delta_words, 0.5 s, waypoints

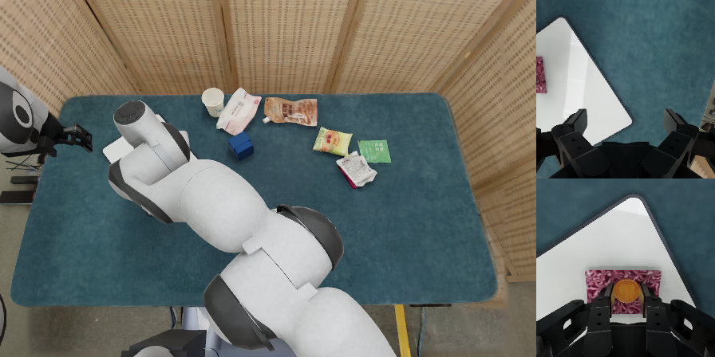R -287 854 348, 0 100 -1, 18 -1 -98, 27. L -507 692 341, 0 100 -1, -99 -1 -16, 85. Camera 882, 1 93 36, 100 -1 0

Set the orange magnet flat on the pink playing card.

R left 2 down 2 away 3 tipaway 0 close 27 L tipaway 0
